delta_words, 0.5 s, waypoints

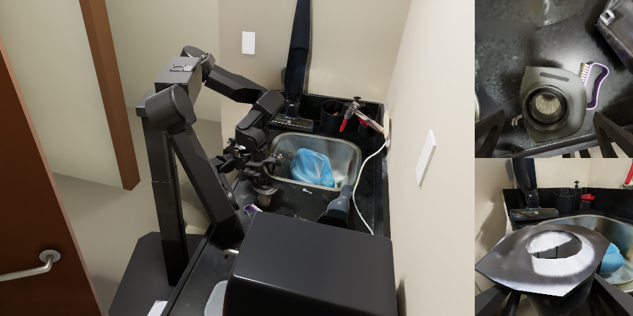R 36 865 1306, 70 7 71, 71 0 -70, 65. L 104 835 1075, 23 96 -16, -58 0 -81, 99. Base. Camera 959, 0 56 83, 100 0 0

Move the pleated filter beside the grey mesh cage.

R right 0 tipaway 0 close 7 L right 1 down 3 near 5 tipright 1 B500500500
